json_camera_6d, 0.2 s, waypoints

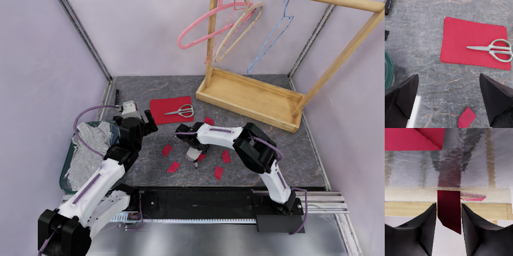R 82 39 923, 29 8 95, -85 -43 30, 33. L -219 -27 798, -11 -63 77, 97 -24 -6, 84. Camera 857, -3 -49 -87
{"right": {"position": [0.082, 0.039, 0.923], "rotation": [-0.438, 0.897, 0.059, -0.850, -0.434, 0.298], "gripper": 0.033}, "left": {"position": [-0.219, -0.027, 0.798], "rotation": [-0.221, -0.742, -0.633, 0.969, -0.241, -0.056], "gripper": 0.084}}

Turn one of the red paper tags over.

{"right": {"position": [0.079, 0.028, 0.916], "rotation": [-0.426, 0.901, 0.079, -0.858, -0.430, 0.280], "gripper": 0.027}, "left": {"position": [-0.219, -0.027, 0.798], "rotation": [-0.221, -0.742, -0.633, 0.969, -0.241, -0.056], "gripper": 0.084}}
